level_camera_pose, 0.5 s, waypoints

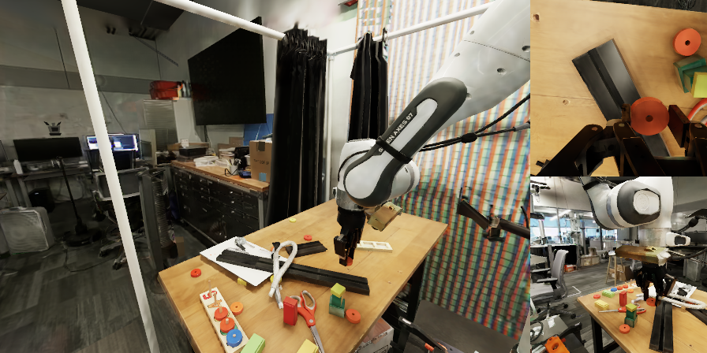R 229 391 554, -2 100 0, -72 -1 -70, 36. Camera 511, -1 24 97, 100 3 0
R557598389498600500428499430036

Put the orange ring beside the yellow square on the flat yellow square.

R550598377501600500428500431000
